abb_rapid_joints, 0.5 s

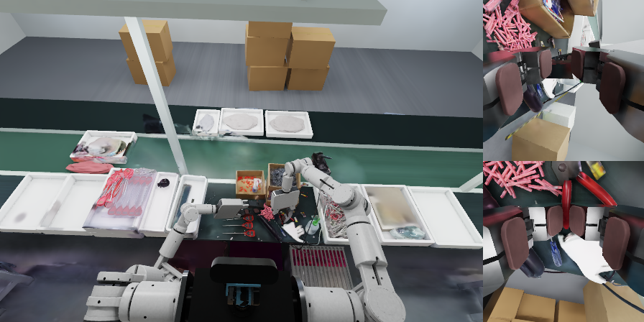R joints -6 88 130 33 -45 72 4, 512 -251 11, -21 -5 -98, 26 -97 -1, 19. L joints -99 -99 119 -102 -45 66 -43, 536 -112 125, 22 -90 -37, 8 -37 93, 37. Camera -80 15 1358, 62 0 -78, 3 -100 2
T_ROB_R: MoveAbsJ [-5.8,87.5,129.7,33.4,-45.2,72.2,3.5], vmax, fine, tool0;
T_ROB_R: g_MoveTo 18.6;
T_ROB_L: MoveAbsJ [-98.7,-99.1,118.6,-102.3,-45.5,65.7,-43.1], vmax, fine, tool0;
T_ROB_L: g_MoveTo 36.8;

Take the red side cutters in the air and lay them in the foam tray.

T_ROB_R: MoveAbsJ [-6.2,87.6,129.7,33.3,-45.2,71.9,3.5], vmax, fine, tool0;
T_ROB_R: g_MoveTo 15.4;
